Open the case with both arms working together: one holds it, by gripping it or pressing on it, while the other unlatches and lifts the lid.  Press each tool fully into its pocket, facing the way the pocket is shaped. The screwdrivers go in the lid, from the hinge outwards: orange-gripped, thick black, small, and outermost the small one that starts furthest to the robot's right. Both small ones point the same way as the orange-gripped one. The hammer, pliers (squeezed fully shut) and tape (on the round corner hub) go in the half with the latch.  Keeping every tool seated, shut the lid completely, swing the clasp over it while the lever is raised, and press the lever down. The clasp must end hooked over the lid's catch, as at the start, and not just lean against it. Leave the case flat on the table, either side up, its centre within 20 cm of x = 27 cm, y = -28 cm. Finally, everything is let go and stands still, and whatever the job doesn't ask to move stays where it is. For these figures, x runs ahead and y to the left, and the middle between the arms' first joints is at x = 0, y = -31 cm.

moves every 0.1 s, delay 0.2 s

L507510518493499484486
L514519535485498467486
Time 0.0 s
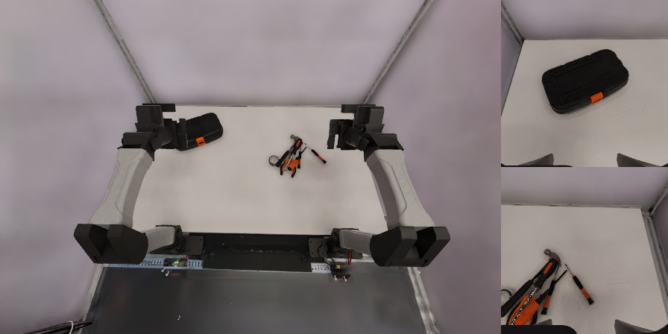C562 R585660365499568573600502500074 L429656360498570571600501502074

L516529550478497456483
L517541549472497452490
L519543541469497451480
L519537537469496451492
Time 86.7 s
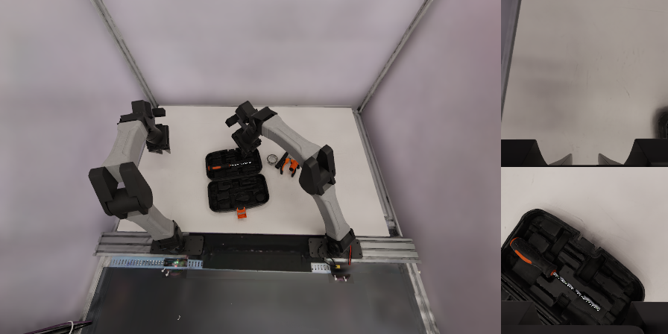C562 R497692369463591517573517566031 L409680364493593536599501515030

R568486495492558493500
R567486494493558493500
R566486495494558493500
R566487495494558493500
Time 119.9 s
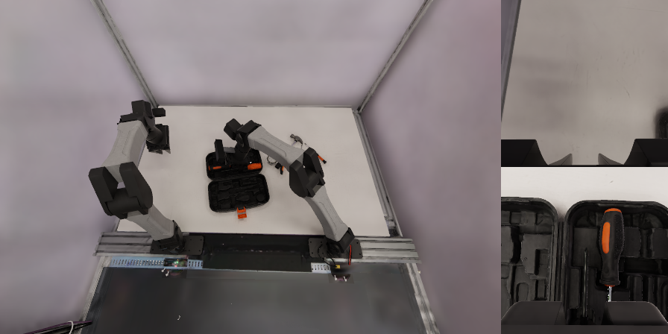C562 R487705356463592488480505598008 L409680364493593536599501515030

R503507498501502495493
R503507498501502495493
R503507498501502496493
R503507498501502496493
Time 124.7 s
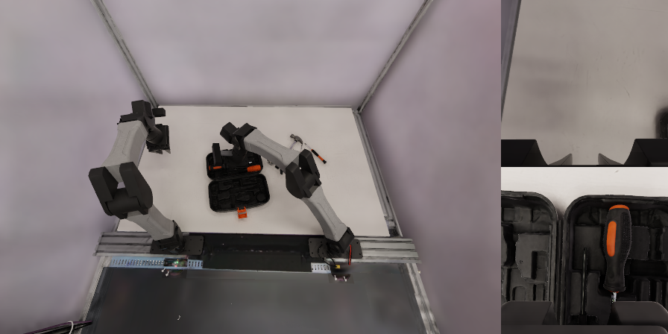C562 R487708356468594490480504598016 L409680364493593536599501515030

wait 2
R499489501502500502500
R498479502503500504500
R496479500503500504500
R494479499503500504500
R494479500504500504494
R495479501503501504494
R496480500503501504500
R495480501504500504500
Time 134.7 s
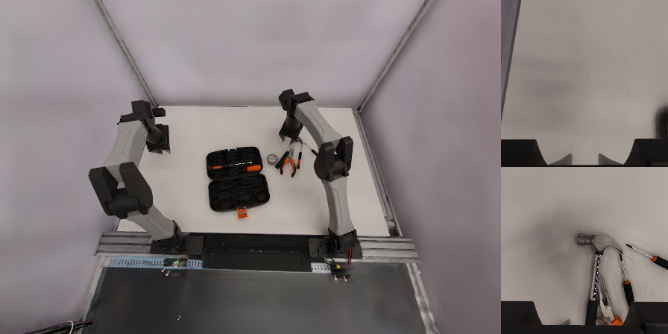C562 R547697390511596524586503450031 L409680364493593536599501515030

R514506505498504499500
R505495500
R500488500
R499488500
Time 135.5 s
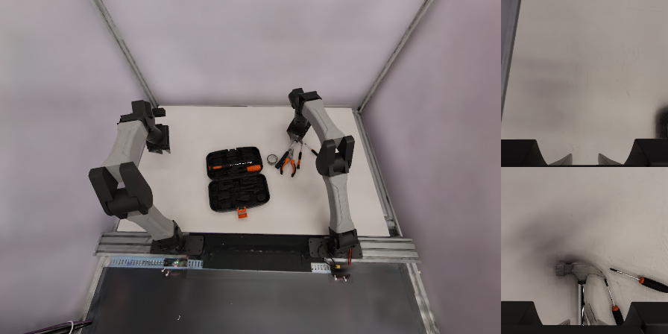C562 R555701395514597522582501443031 L409680364493593536599501515030

R499495500
R499495501
R499495501
R499496501
R499496501
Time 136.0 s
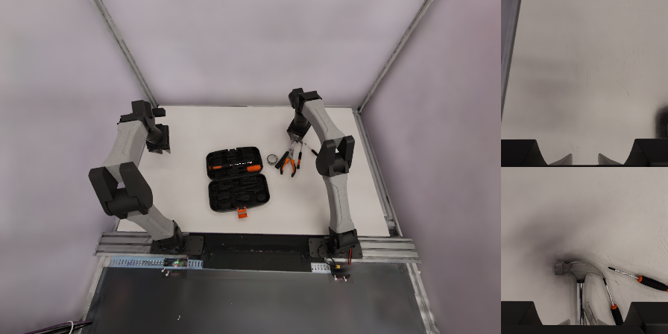C562 R556701395514597521582501442031 L409680364493593536599501515030

R499497501
R499497501
R500497501
R500497501
R500497501
R500497501
R500497501
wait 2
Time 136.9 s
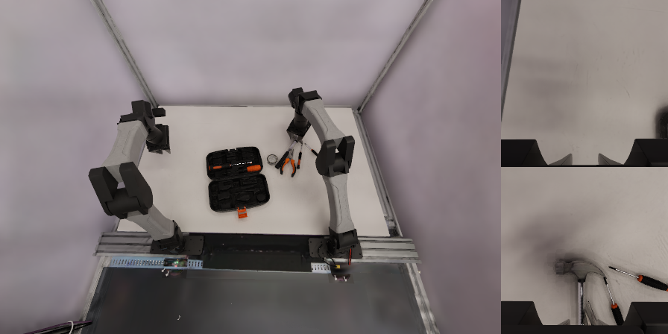C562 R555700395514597522582501442031 L409680364493593536599501515030

hold
hold
R501505514506500501500
R501508525512500501500
R501509525512500501500
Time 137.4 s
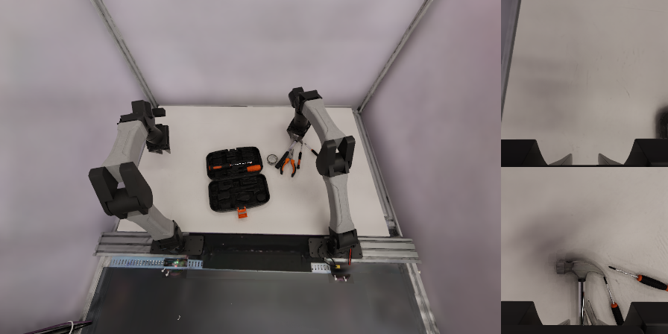C562 R555700395514596522582502442031 L409680364493593536599501515030

R505515517508500499500
R509519510504499498500
R509524504499499498500
R508524502497499498500
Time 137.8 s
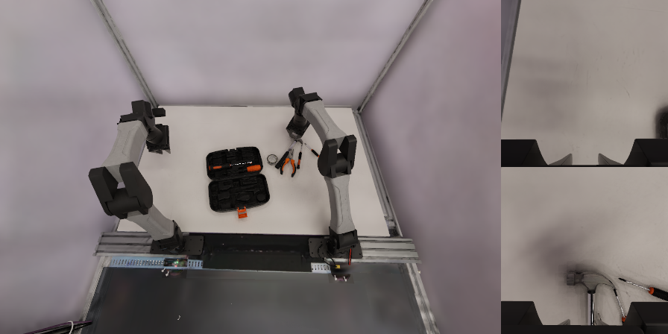C562 R555701400513594531581508442031 L409680364493593536599501515030

R507522502497499498500
R507525500496499498500
R507528499495499498500
R506531498494499498500
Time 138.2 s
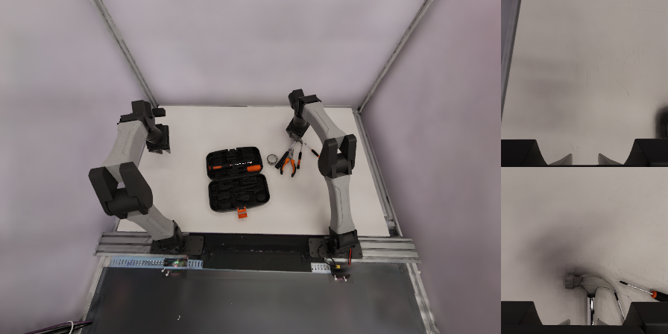C562 R555703400514594532581508442031 L409680364493593536599501515030

R506531497494499498500
R506534496493499498500
R507537495493499497500
R507538494492499497500
R507538493492499497500
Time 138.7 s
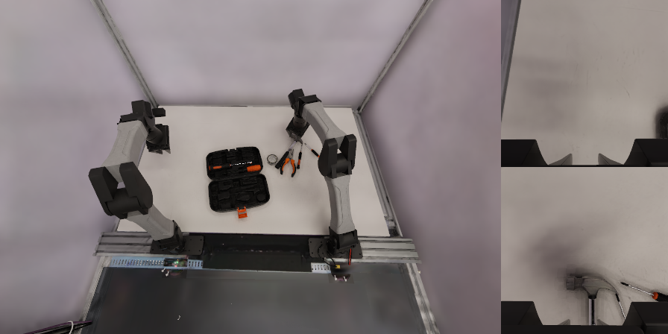C562 R555703401514594532581508443031 L409680364493593536599501515030

R507535494493499498500
R507535494493499498500
R507533495493499498500
R506530496494499498500
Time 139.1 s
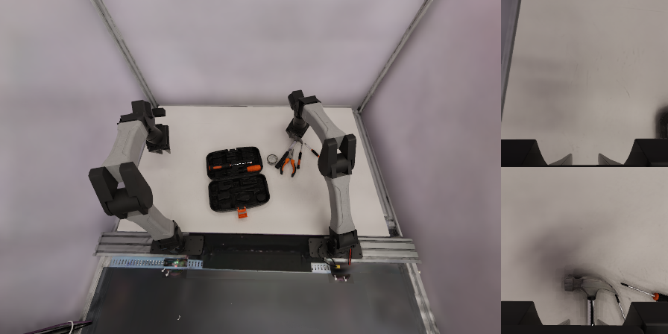C562 R555704400514594531581507442031 L409680364493593536599501515030

R506529497494499498500
R505528496494499498500
R504523495494499498500
R503512496497500499500
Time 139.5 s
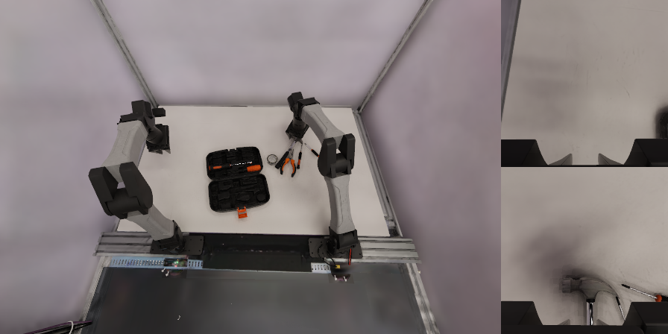C562 R555708400514594530582506443031 L409680364493593536599501515030

R502501499
R501495501
R501494503
R501494503
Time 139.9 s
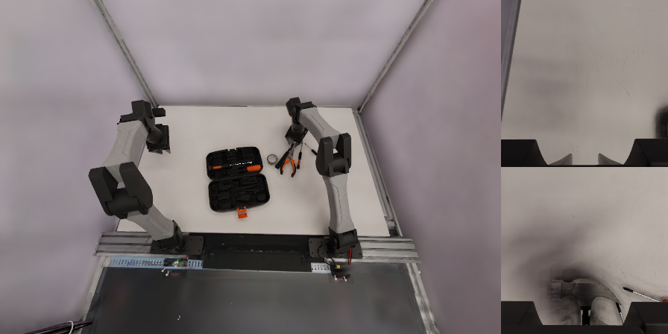C562 R556714398516596525582501443031 L409680364493593536599501515030

R501495502
R501497502501500500500
R501497500500500500469
R502497499499500500469
R502478497502500500483
R502459496504500501493
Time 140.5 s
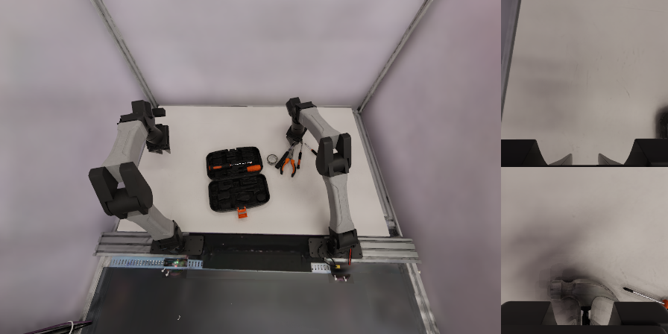C562 R556714398516596525583501444012 L409680364493593536599501515030

R501441498508500502493
R500422500511500503493
R495412499514493503493
R489408499515485503493
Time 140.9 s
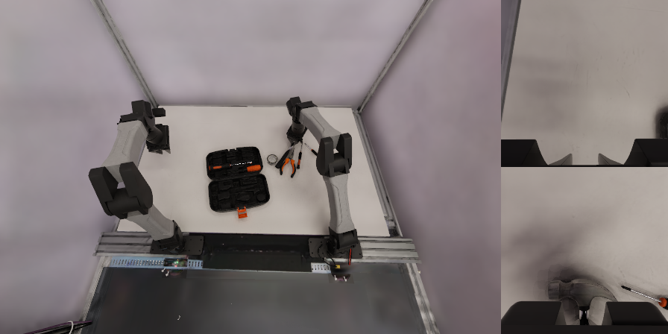C562 R556711397516595526583502444008 L409680364493593536599501515030

R475425486511472502493
R462444473506461501493
R446464459500452500493
R435478451497447500493
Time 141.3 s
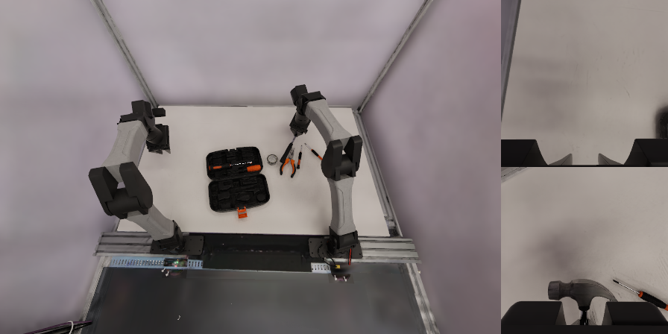C562 R555693398512592537589506456008 L409680364493593536599501515030

R432483451497446501493
R436482452497447501493
R438477457500447503493
R438474459501447504493
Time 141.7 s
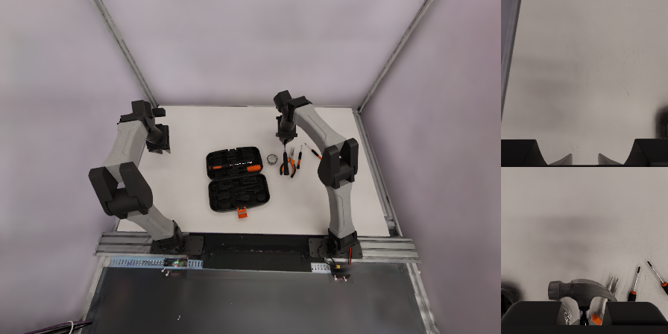C562 R537693384499595532600500504008 L409680364493593536599501515030

R439475457501447504493
R439476455502446505493
R439477452502446506493
R441478451502446506493
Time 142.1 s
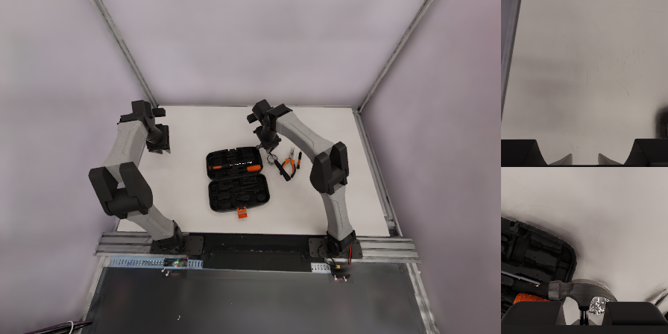C562 R518693371485596524585500553008 L409680364493593536599501515030

R443479449501446506493
R446480448501446506493
R445481450501448506493
R443482452501449506493
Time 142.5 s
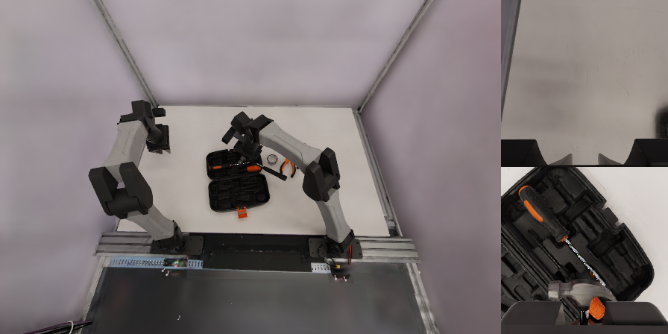C562 R499693356474596513545501589008 L409680364493593536599501515030

R437487460502457508493
R435495464502464508493
R452509469500477506493
R467518472498487503493
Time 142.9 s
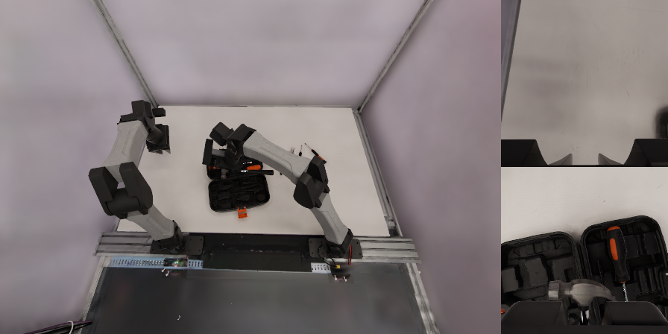C562 R480690343465594502499497600008 L409680364493593536599501515030

R483524474496493500493
R488530476496496498493
R491524481496497499493
R491513485497498500493
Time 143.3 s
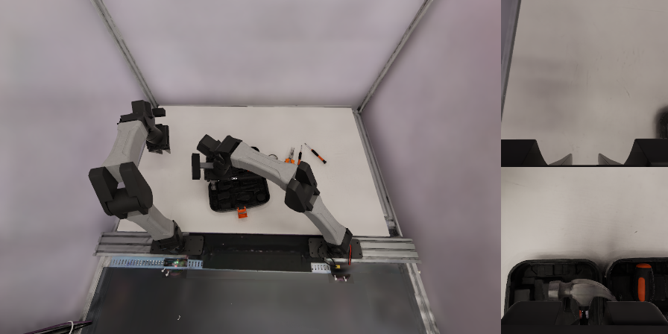C562 R471697336465594497485498599008 L409680364493593536599501515030

R490501491498499502493
R490494494499500504493
R491494494499500504493
R491494493499500503493
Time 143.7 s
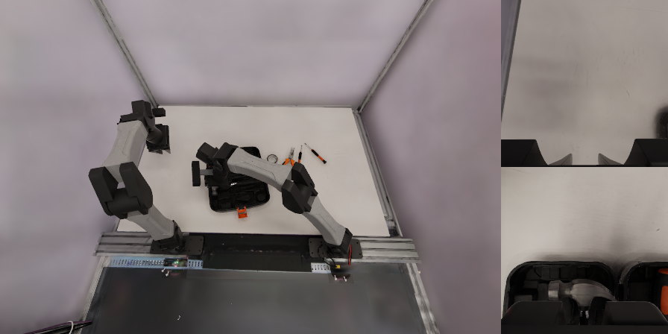C562 R472703333468595494483500599008 L409680364493593536599501515030

R493494493499500503493
R495495493
R496495495
R498495498
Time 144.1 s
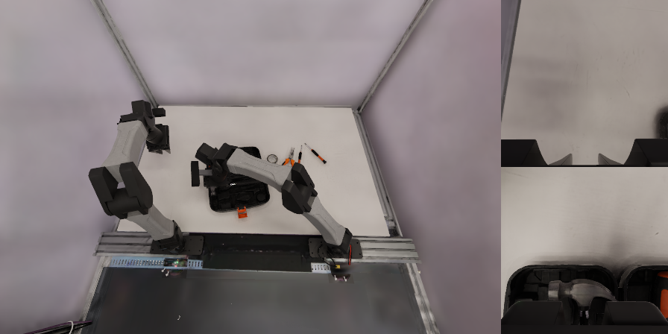C562 R470703332467594494483500599008 L409680364493593536599501515030

R500495500
R500496501
R501496501
R501496501
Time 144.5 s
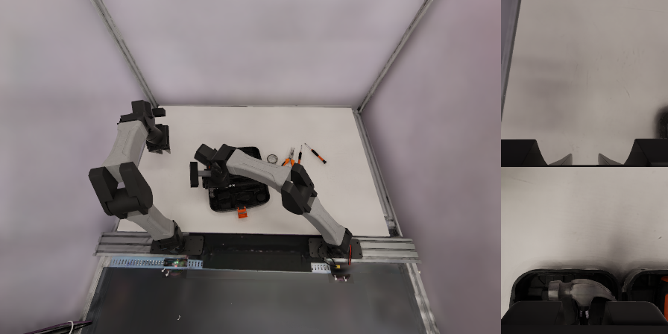C562 R469703331466594493483501599008 L409680364493593536599501515030

R501496501
R501496501
R501496501
R501496501
R501496500
R501496500
R501496501
R500497501
R500498501
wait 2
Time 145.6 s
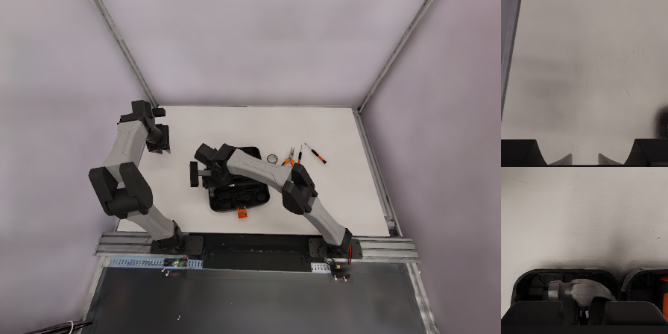C562 R469702331466594494483500599008 L409680364493593536599501515030

hold
R500504499499500499493
R500508498499501498493
R499509497498501497493
R500512497498501497493
R500515497498501496493
R500516497498500496493
R500518497498500495493
R501521497497500495493
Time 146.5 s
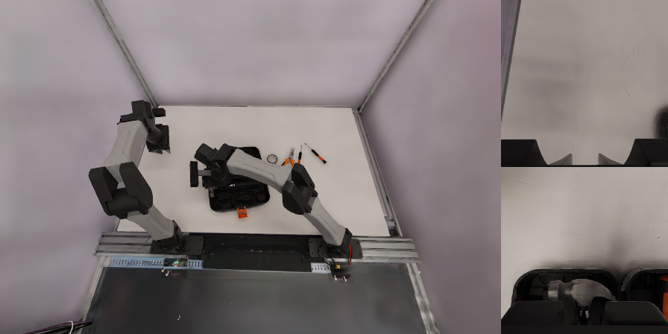C562 R469702331466594494483501599008 L409680364493593536599501515030

R501521497497500495493
R501521497497500495493
R501521497497500495493
R501521497497500495493
R501520497498500495493
R502514496498500496493
R501506497
R500499498
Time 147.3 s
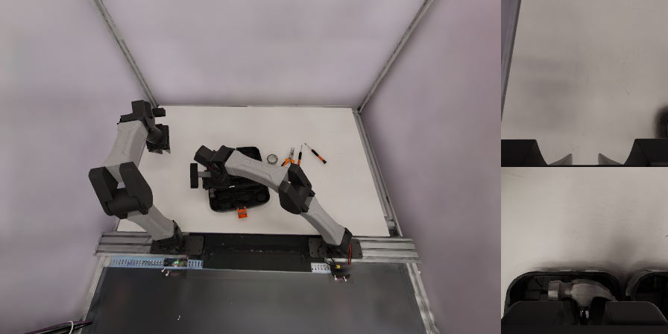C562 R469707331469595492484503599008 L409680364493593536599501515030

hold
hold
hold
hold
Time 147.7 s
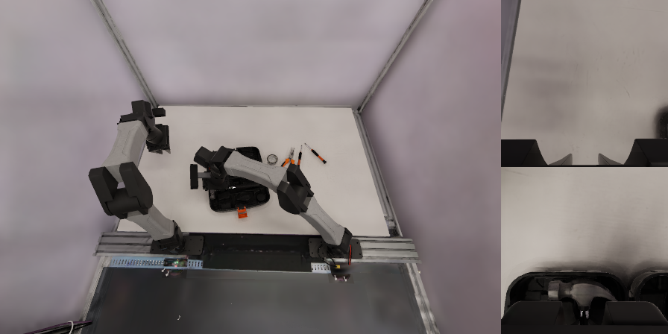C562 R469707331469595492484504599008 L409680364493593536599501515030

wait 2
R500501500500500500514
R500501500500500500513
R500501500500500500512
hold
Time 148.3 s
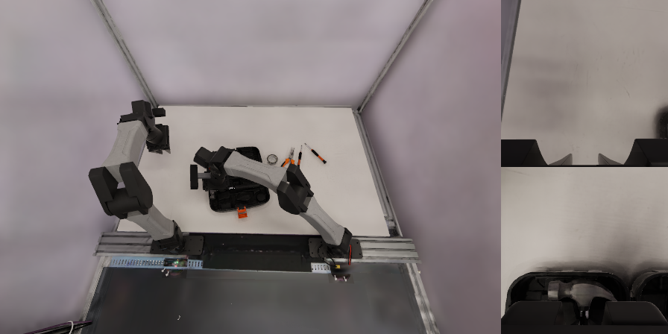C562 R469707330470595491484504599016 L409680364493593536599501515030

hold
hold
hold
R499491501501500502500
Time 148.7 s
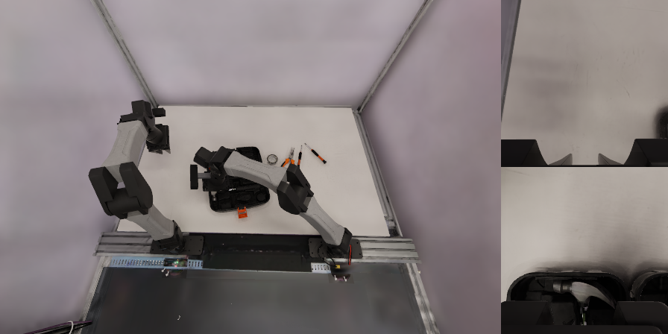C562 R469707330469595491484504599019 L409680364493593536599501515030

R497480501502500504500
R494480501502500505500
R491479500502500506500
R488479500502500507500
R487479500502500507500
R486480500502500507500
R488483501501500507500
R491486500501500505486
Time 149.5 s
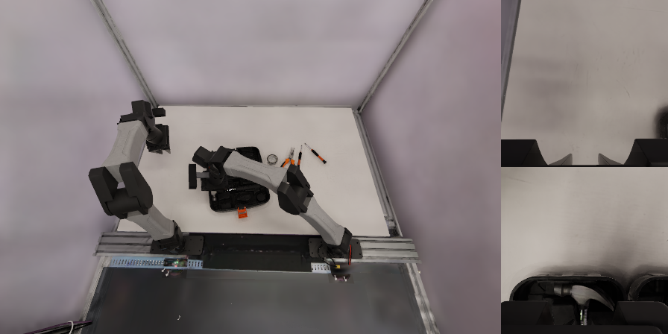C562 R467705330467594492484502599019 L409680364493593536599501515030

R493489500500500504486
R494489500500500504500
R495491500500499504506
R496493499500499503506
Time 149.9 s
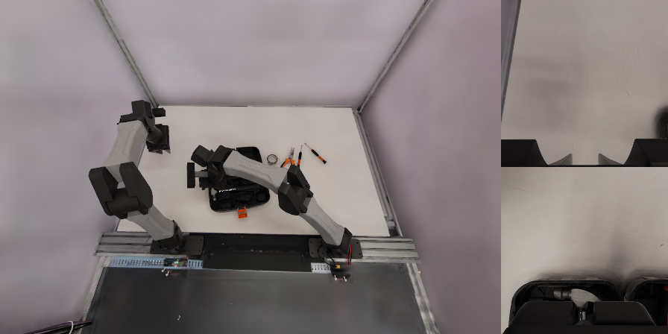C562 R466703330465593493484501599000 L409680364493593536599501515030

R497494499500499503506
R497494500500500502505
R497494501501500502505
R498494501501500502505
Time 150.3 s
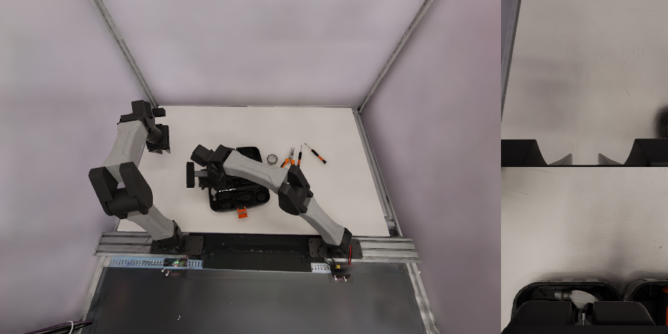C562 R465703330464593492484502599001 L409680364493593536599501515030

R498494501501500502505
R498494501501500502505
R498494501501500502505
R499495501501500501505
R499495501501500501505
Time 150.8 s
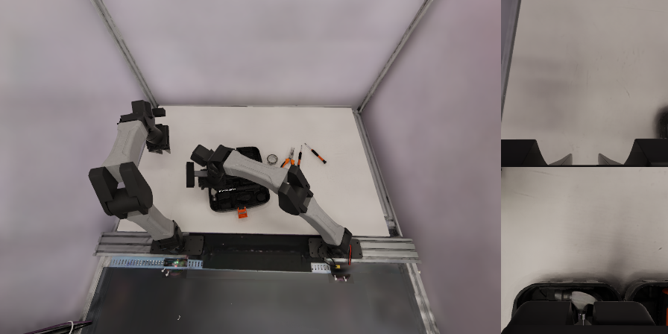C562 R465703330464593492484502599001 L409680364493593536599501515030

R500496500500500501505
R500498500500500500505
R500499500500500500505
R500500500500500500505
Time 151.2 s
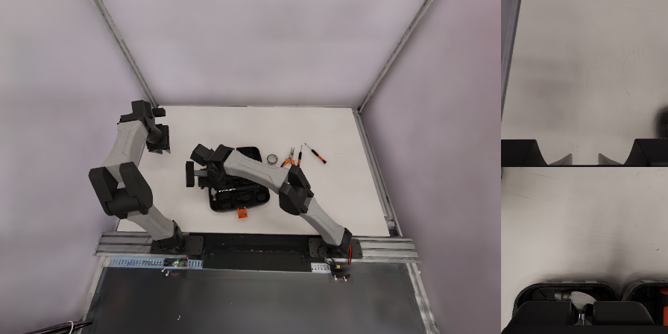C562 R465701330463592493484501599001 L409680364493593536599501515030

R500501500500500500505
R501506500499500499505
R502514500499500497505
R503521499498500496505
R503528499498500495505
R504534499497500494505
R506541499496500493505
R507549498496500491505
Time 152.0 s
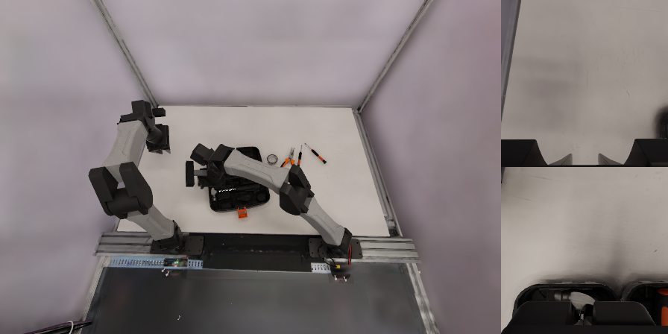C562 R464701330462592493484500599001 L409680364493593536599501515030

R509555497495500490505
R510556497495500489505
R511554497495500489505
R510550497496500490505
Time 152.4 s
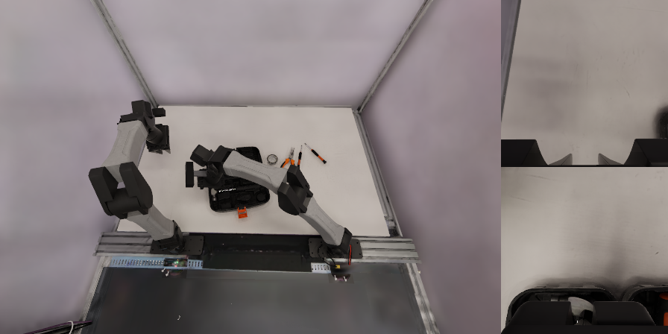C562 R463704331462592493484501599001 L409680364493593536599501515030

R511550498496500491505
R511556497496500490505
R511560497496500490505
R512562497496500489505
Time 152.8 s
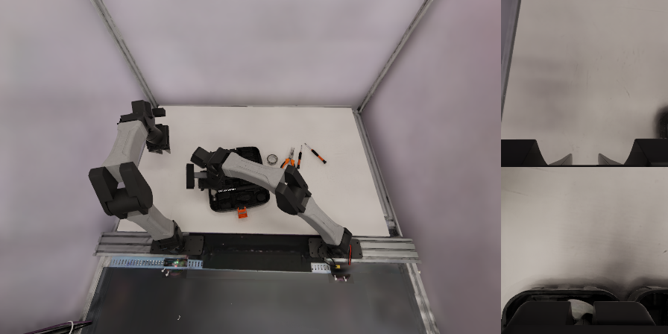C562 R464707331464593492484502599001 L409680364493593536599501515030

R512562497496500489505
R512558496496500489505
R513558496496500489505
R513558497496500489505
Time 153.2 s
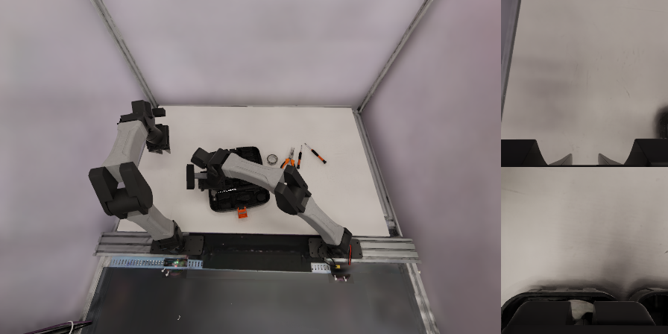C562 R463708331463593493484501599001 L409680364493593536599501515030

R513558496496500489505
R513558496496500489505
R513558496496500489505
R513558497496500489505
R500500500500500500505
R500500500500500500505
R500502500500500500505
R500503500500500499505
R500503500500500499505
R500503500500500500505
R500503500500500500505
R500503500500500499505
R500503500500500499505
R500502500500500500505
R500502500500500500505
R500503500500500500505
R501503500500500499505
R502503499499500499505
R502503499499500499505
R502503499499500499505
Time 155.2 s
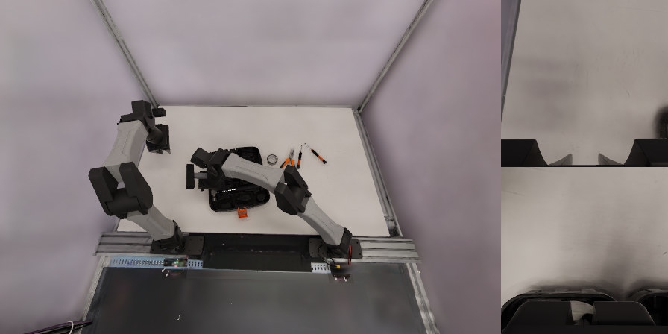C562 R463708331463593493484501599001 L409680364493593536599501515030

R502503499499500499505
R502503499499500499505
R502503499499500499505
R502503499499500499505
R502503499499500499505
R502503499500500499505
R502503499500500499505
R502502499500500499505
R502502499499500499505
R502502499500500499505
R502502500500500499505
R502502500500500499505
R502502499500500499505
R506481497500500500505
R510460495500500501505
R495435504505501511505
R476410515510502522505
R496415526511509524508
R526431531509515521508
R563459533505520514506
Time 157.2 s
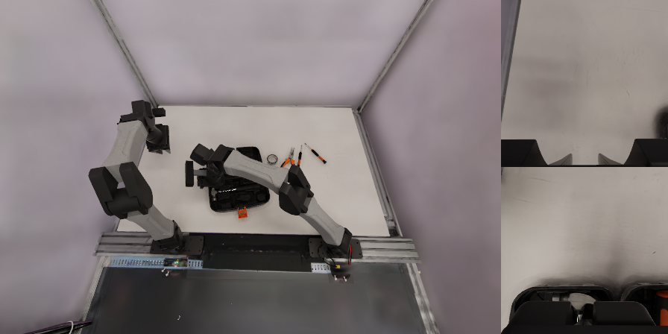C562 R462698331458591495484498599002 L409680364493593536599501515030

R576480544504525511500
R575490549504526511507
R571492546504525512507
R567488544506524514500
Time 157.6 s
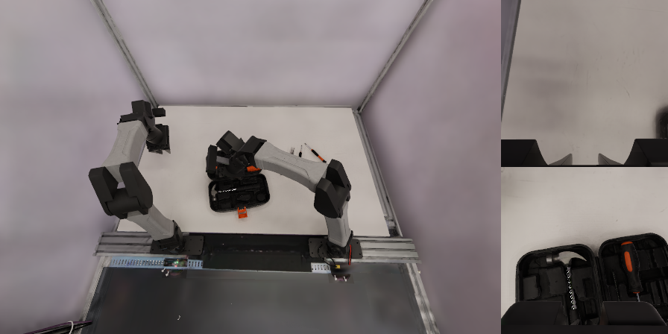C562 R485689338451587506504496600010 L409680364493593536599501515030

R567485543506523515500
R567484543507523515506
R567485543507523514507
R568487542507523513505
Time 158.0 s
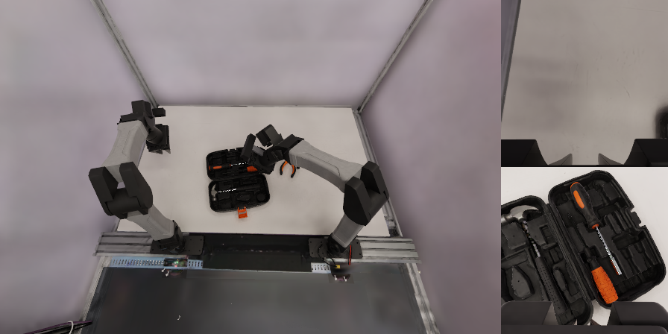C562 R512691349450584519531497595016 L409680364493593536599501515030

R569489541507522512500
R571489542507522512508
R573489542508522511508
R574490542509521509505
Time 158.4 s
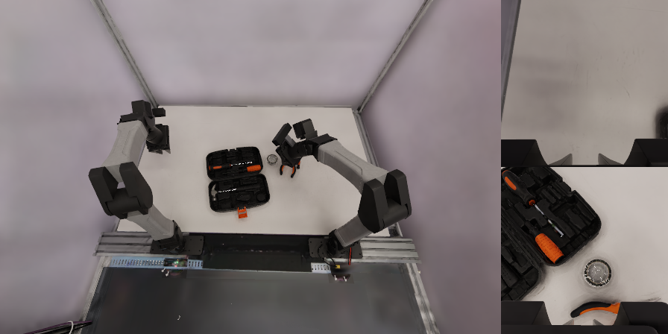C562 R538692361450580534557500582024 L409680364493593536599501515030

R574490542509519508500
R565497538509513505500
R556507535508507503500
R545518529505503501500
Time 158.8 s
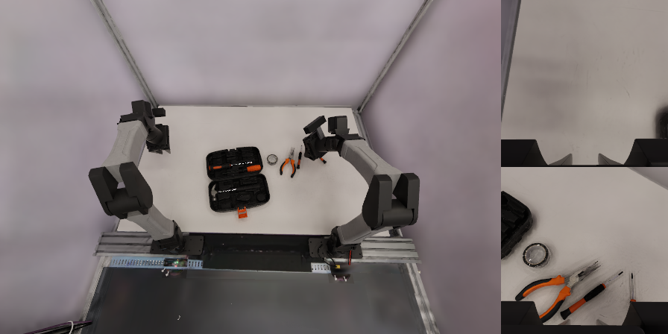C562 R565691373455574550577504564030 L409680364493593536599501515030

R540523526503502501500
R526511522504500500500
R515500519506499500500
R508490519508498499500
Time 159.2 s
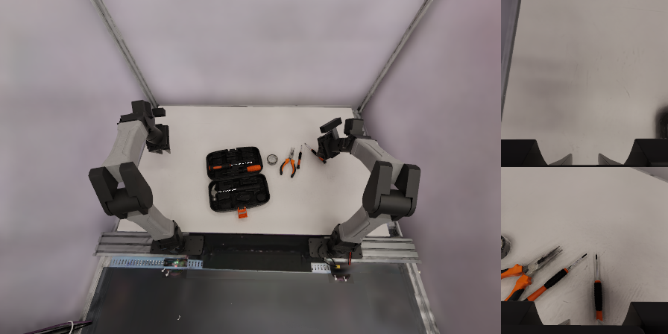C562 R579700377457574552582508557030 L409680364493593536599501515030

R506487519508498499500
R506488517507499498500
R506489516506499498500
R506490515506499499500
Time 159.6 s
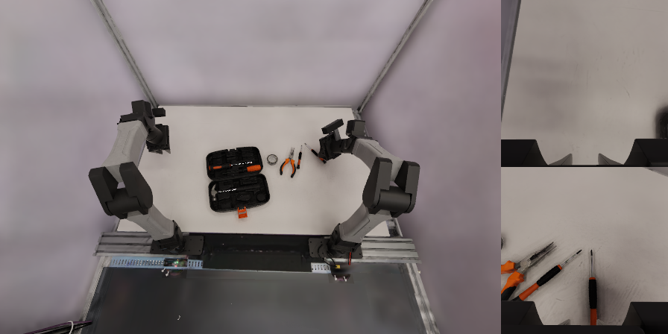C562 R581701378457574552582508557030 L409680364493593536599501515030

R504494511504500499500
R503499505
R502502500
R502502499
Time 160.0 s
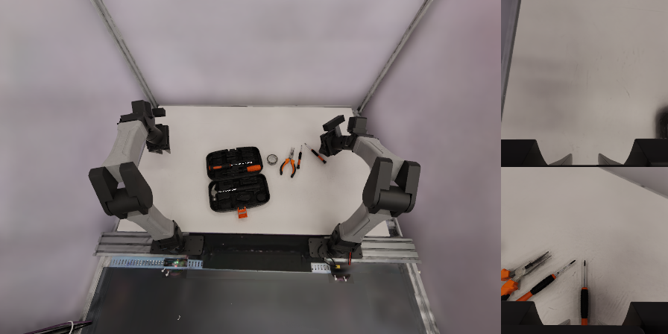C562 R582698382457571556581503559030 L409680364493593536599501515030

R502501499
hold
hold
hold
